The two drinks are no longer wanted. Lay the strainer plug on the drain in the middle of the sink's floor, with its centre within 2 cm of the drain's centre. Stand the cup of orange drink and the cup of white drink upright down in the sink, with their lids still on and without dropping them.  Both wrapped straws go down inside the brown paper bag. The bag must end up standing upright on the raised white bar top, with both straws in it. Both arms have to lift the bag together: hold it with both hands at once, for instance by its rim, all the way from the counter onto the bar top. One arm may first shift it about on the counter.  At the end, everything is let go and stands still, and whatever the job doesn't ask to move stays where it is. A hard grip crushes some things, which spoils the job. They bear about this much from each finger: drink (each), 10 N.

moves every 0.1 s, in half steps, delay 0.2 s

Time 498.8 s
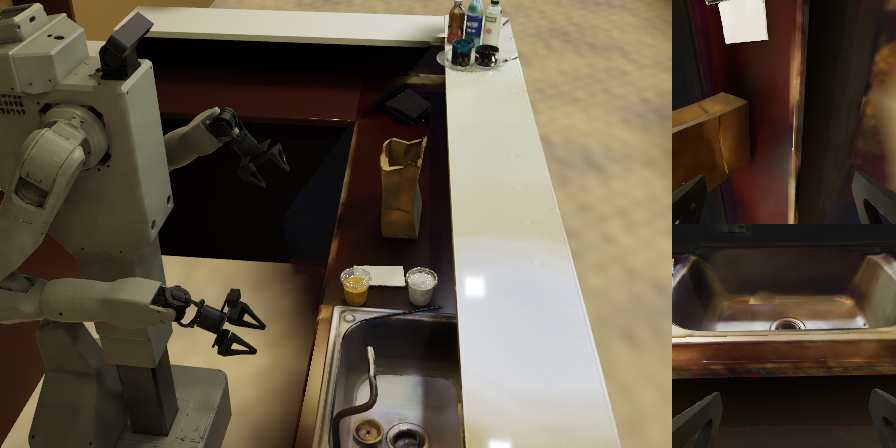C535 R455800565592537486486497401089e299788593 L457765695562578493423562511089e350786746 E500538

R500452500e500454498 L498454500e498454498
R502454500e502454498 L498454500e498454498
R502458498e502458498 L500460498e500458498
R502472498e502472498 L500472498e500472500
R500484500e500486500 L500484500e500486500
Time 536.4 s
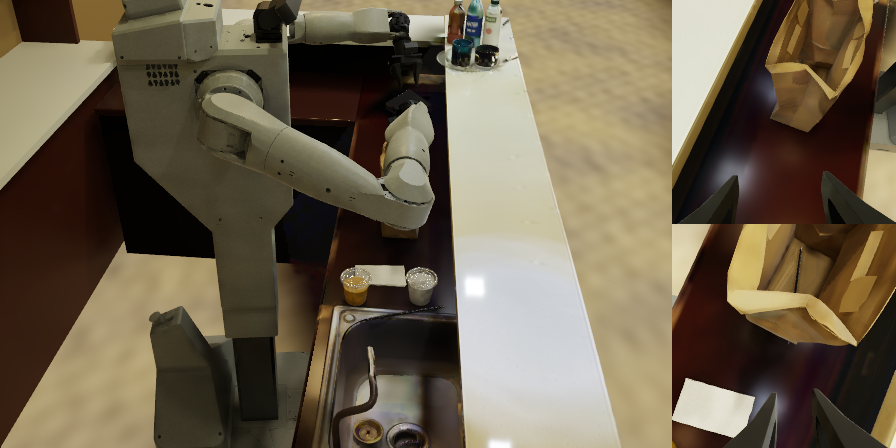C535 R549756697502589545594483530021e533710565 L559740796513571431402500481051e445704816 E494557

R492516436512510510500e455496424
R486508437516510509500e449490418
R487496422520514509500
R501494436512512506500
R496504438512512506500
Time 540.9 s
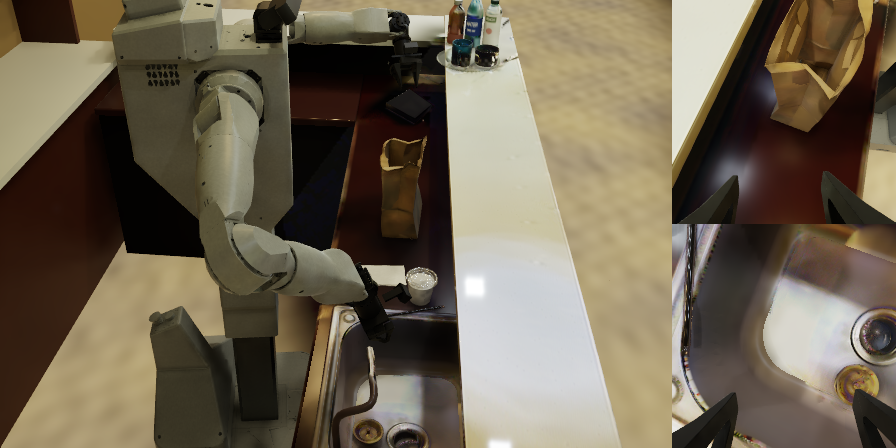C535 R528811581532592523530513405071e454697501 L559740796513571431402500481051e444704816 E494557

R482544451492526510507
R484540453492522510500
R484542453492522510507
R484546451490524510506
R484546451490524510500
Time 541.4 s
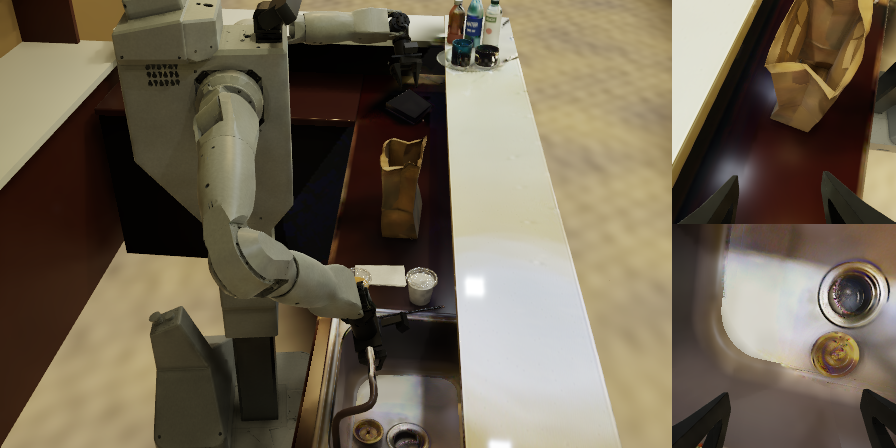C535 R524822569527596510509508401080e455699502 L559740796513571431402500481051e444704816 E494557

R484554461492520510505
R489560466494516508505
R491566468494514506500e506540512
R491570480496510504500e507546514
R485578485498508504500e507552518
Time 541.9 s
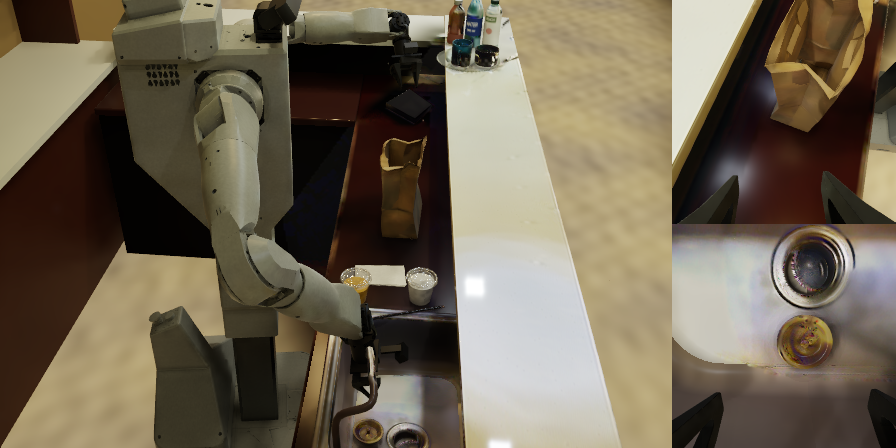C535 R522835558520598500492502400088e458704503 L559740796513571431402500481051e444704816 E494557

R482582489498506504500
R482554499
R488534504
R502528502
R508528496
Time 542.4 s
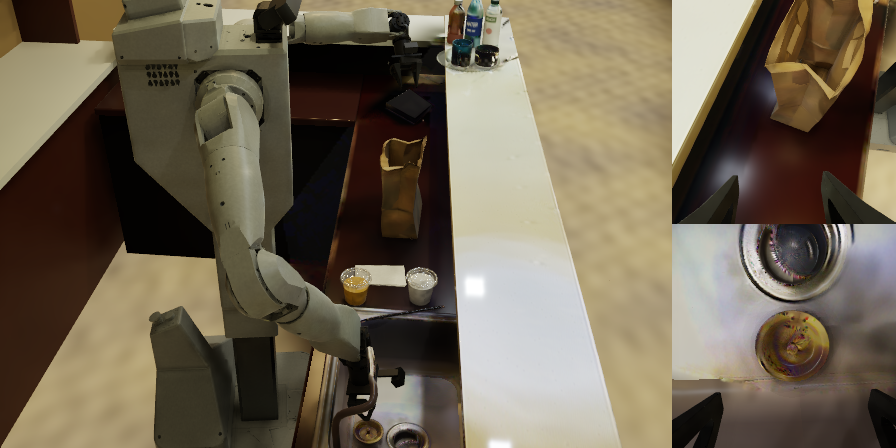C535 R518851557516599498488500401088e460715507 L559740796513571431402500481051e444704816 E494557

R504524500
R502516504
R500514502
R500514498
R500514498
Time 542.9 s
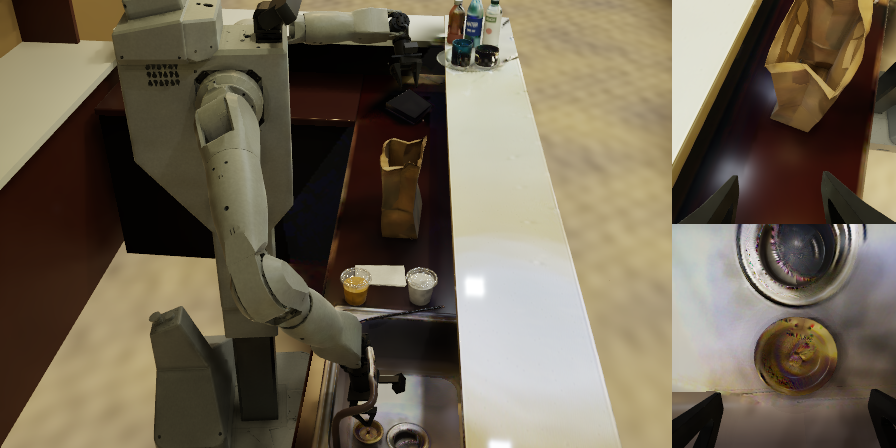C535 R521855556518598498487500401088e462718509 L559740796513571431402500481051e444704816 E494557

R500512500
R500508502
hold
hold
hold
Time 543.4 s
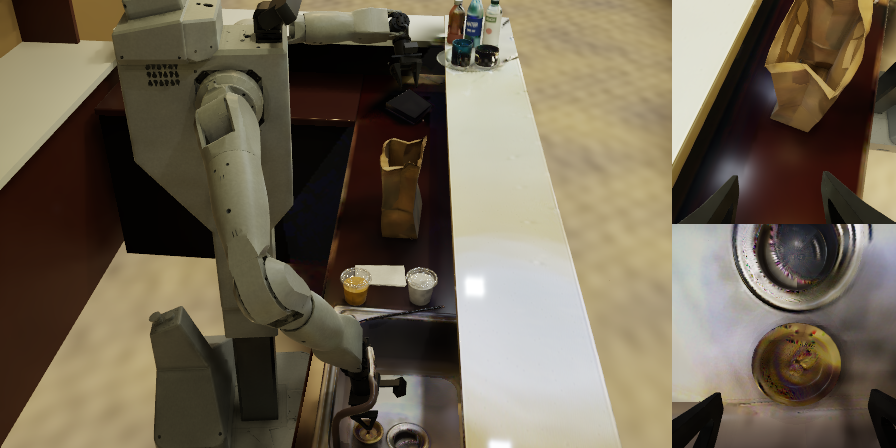C535 R522858556518598498487500401088e463720510 L559740796513571431402500481051e444704816 E494557

hold
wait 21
R498518496
R498536494
R496530496
R494528504
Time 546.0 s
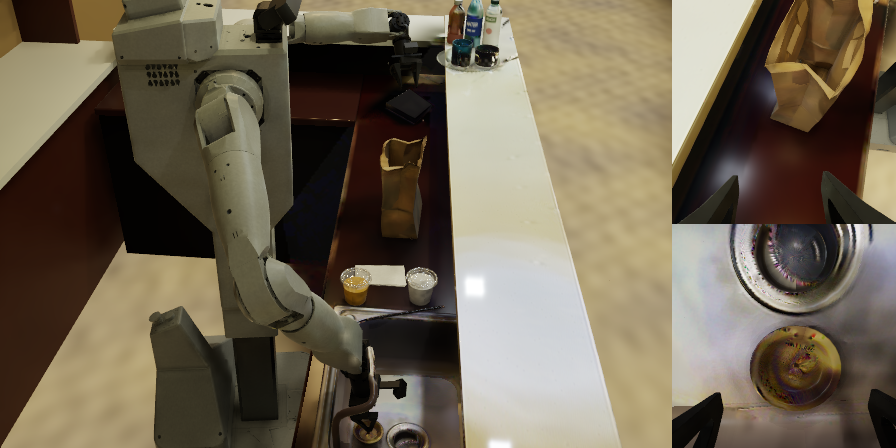C535 R522860555519598498487500401088e463721510 L559740796513571431402500481051e444704816 E494557

R500524504
R504522498
R502518502
R502516506
R500516504
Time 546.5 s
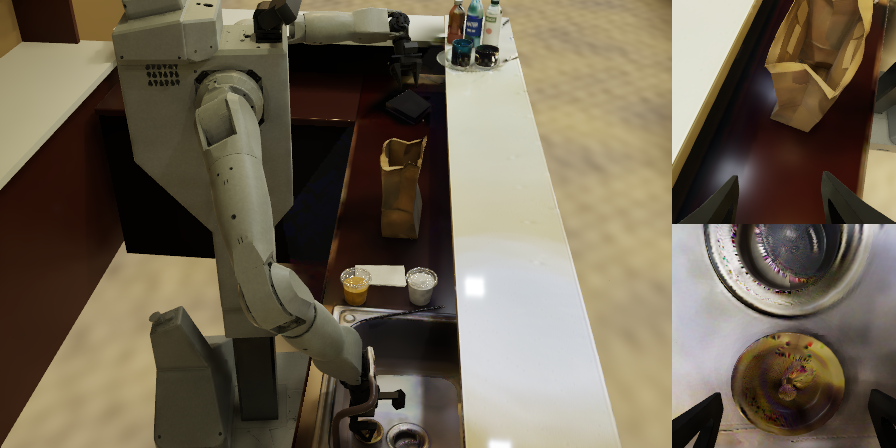C535 R522868554518598497487500401088e464726513 L559740796513571431402500481051e444704816 E494557

R500508504
R500508504
R502510502
R502512502
R498510504
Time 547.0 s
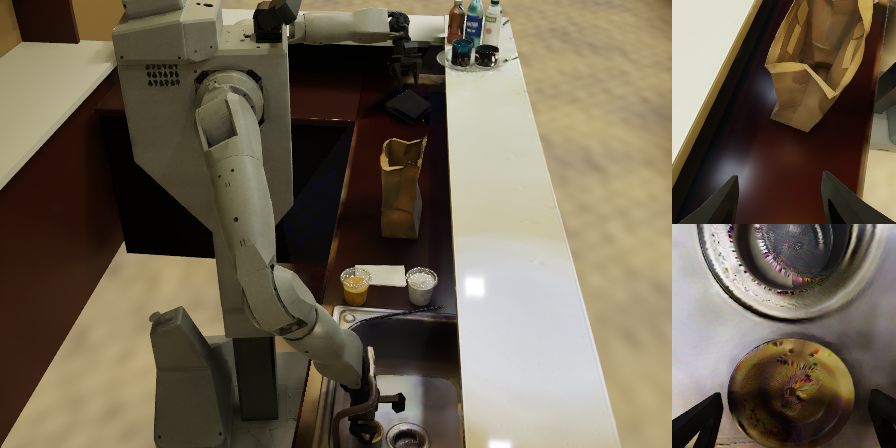C535 R522871554518598497487500401088e465729514 L559740796513571431402500481051e444704816 E494557

R498504504502500502495e492506504
R498500502500500502495
R492500500500500502492
R496498502500500502492
R500496504500500500492
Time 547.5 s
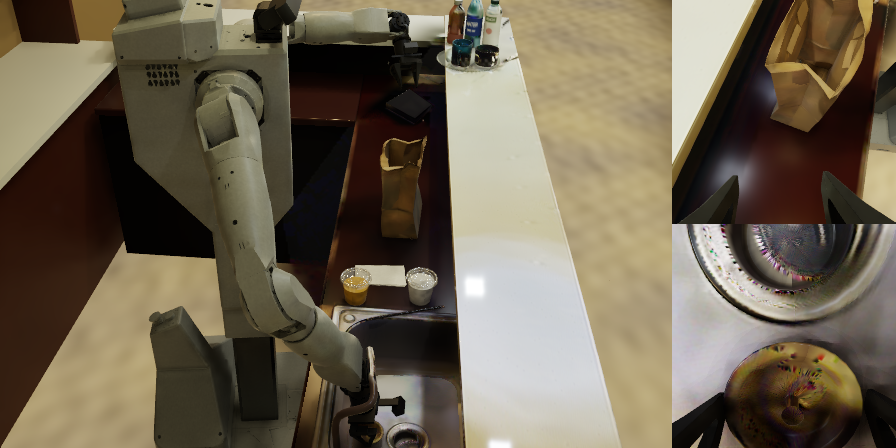C535 R521873554518598498486500401082e464731515 L559740796513571431402500481051e444704816 E494557

R502496502500500500492
R500496504500500500495
R500496502500500500495
R500496502500500500506
hold
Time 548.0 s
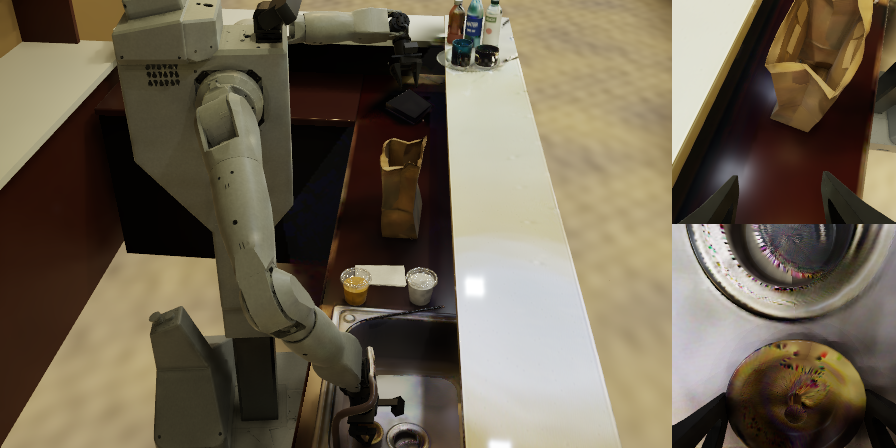C535 R521873554518598498486500401079e464730515 L559740796513571431402500481051e444704816 E494557

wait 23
R510478498500514500500
R522460495500528500500
R530458499502534500500
R540464494502536498500
R548478492500536498500
R552488492500534498500
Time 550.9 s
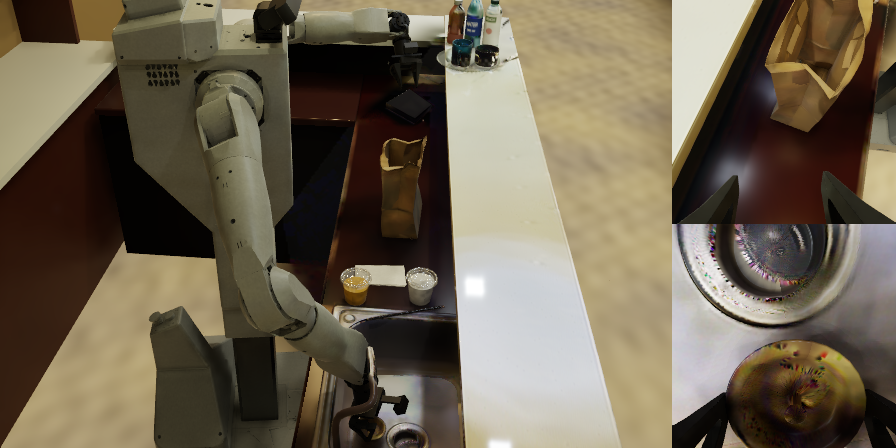C535 R525868554515599494465500406079e464730515 L559740796513571431402500481051e444704816 E494557

R558494492500534498500
R560496498502534498500
R562498498502534498500e507534524
R558498494500532498500e501538526
R532502499502522500500
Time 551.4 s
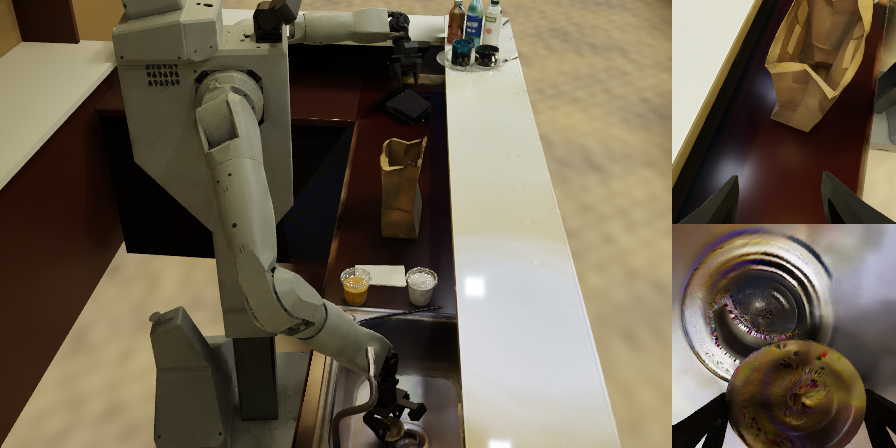C535 R536866552513599490441499419079e467733517 L559740796513571431402500481051e444704816 E494557

R500520500500514504500
R494528498500512504500
R512522498500512500500e489534524
R514514499502510500500e483534523
R504516502
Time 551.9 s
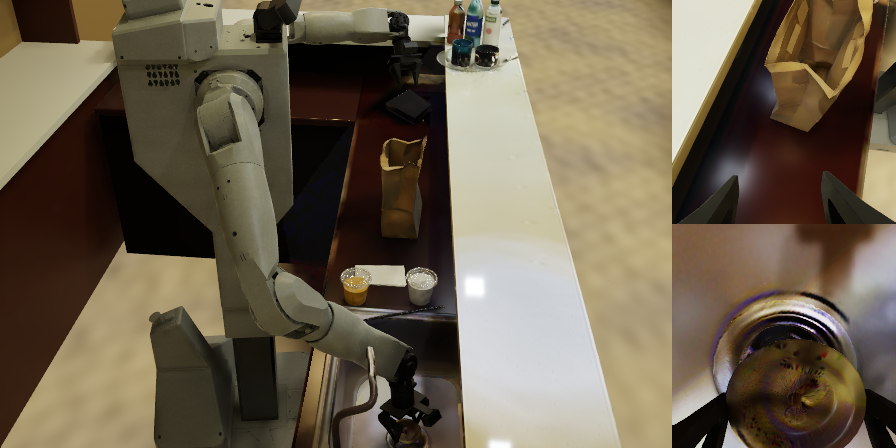C535 R545868551512598487428500430079e468739522 L559740796513571431402500481051e444704816 E494557

R482524503
R486520501
R494516500e483522515
R500512500e481524517 L500496500
R492512502
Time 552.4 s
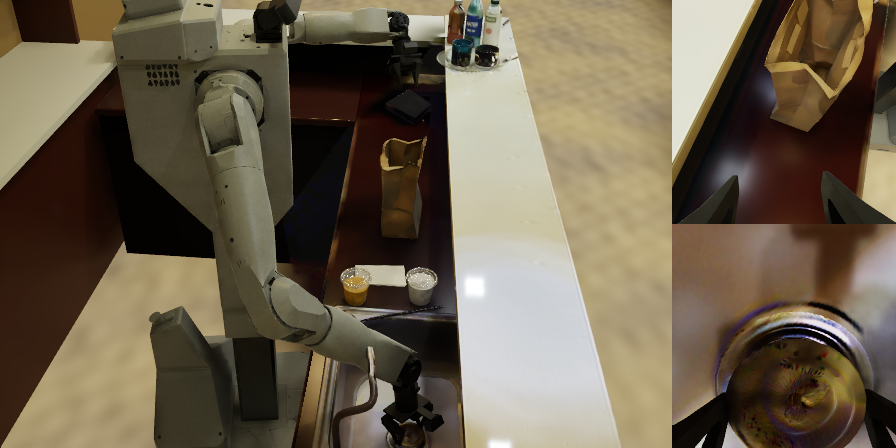C535 R547872550512599487426500433079e466745526 L559740796513571431402500481051e444704816 E494557

R482512505
R494500500
R500496498
R500496498
hold
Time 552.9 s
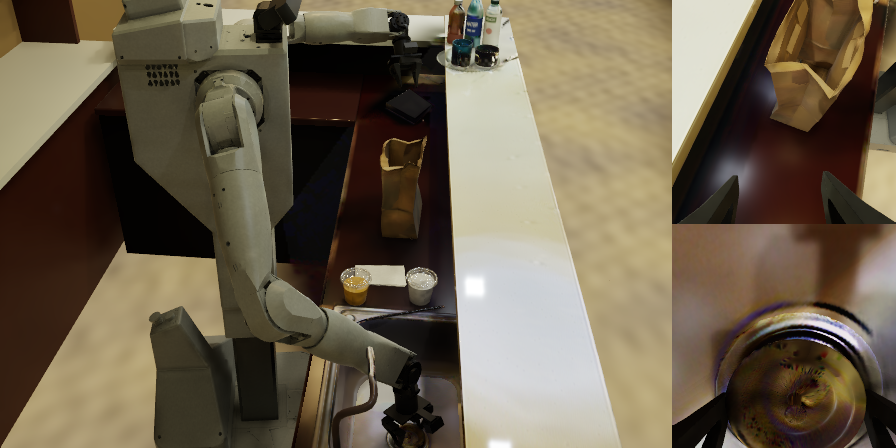C535 R547873551512599488425501433079e465748528 L559740796513571431402500481051e444704816 E494557

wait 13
R500498500498500500514
R500498500498500500511
R500496500500500500508
R500496500
hold
